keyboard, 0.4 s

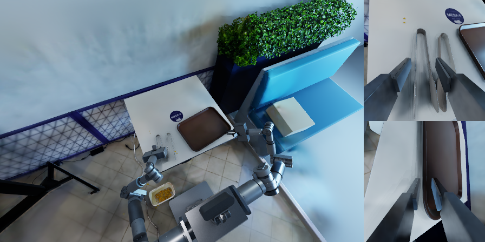R 390 1176 567, -73 62 27, -38 -71 60, 17. L -178 1108 404, 3 74 67, 96 -21 20, 36. Camera 1203, 0 87 50, 100 0 0

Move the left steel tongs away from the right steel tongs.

R> d22 r20 s8 z15 L> d1
